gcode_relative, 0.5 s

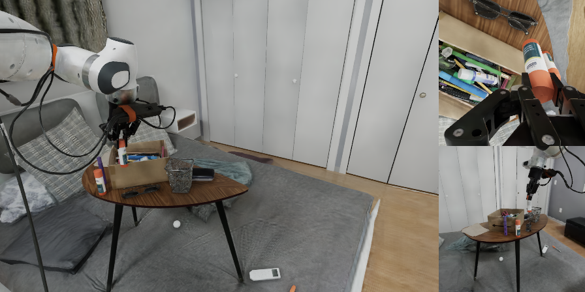R 538 181 213, 5 26 -96, -94 33 4, 26. Camera -67 -478 567, 83 39 -41, 42 -91 -2

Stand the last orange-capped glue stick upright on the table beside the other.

G91 G1 X-13.4 Y41.3 Z-76.5 A0.1 B-0.1 C1.5 S0.3
